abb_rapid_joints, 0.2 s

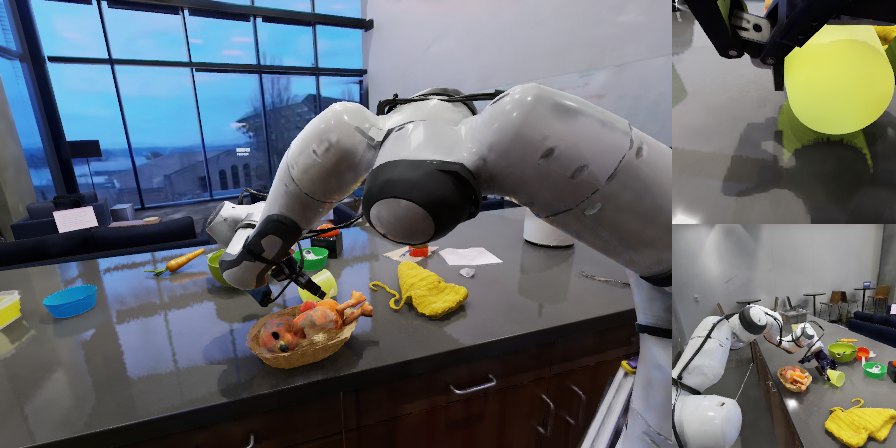R joints 41 58 -39 -76 -8 110 114, 688 23 27, -9 -66 -74, -99 14 0, 67. Camera 37 500 424, 73 -63 -26, -66 -75 -6
MoveAbsJ [41.3,58.3,-39.2,-75.8,-7.6,110.3,114.4], vmax, fine, tool0;
g_MoveTo 67.0;

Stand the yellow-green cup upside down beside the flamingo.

MoveAbsJ [39.9,51.8,-38.0,-81.4,-3.6,114.9,110.5], vmax, fine, tool0;
g_MoveTo 27.4;
